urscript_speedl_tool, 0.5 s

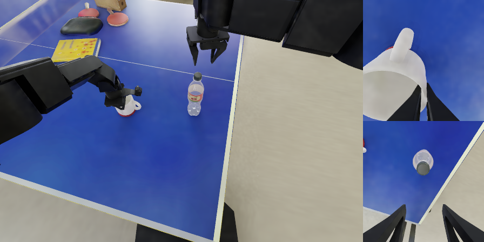R 66 336 411, -1 100 0, 99 1 17, 51. L -261 570 402, 0 100 -1, 12 -1 -99, 6. Base. Camera 668, 0 86 50, 100 1 0

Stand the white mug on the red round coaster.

speedl(in_tool([0.000, 0.000, 0.000, 0.00, 0.00, 0.00]), a=5) # right
rq_move(123) # right
speedl(in_tool([0.001, -0.010, -0.011, 0.02, 0.00, 0.00]), a=5) # left
rq_move(255) # left
set_base([0.000, 0.000, 0.000])
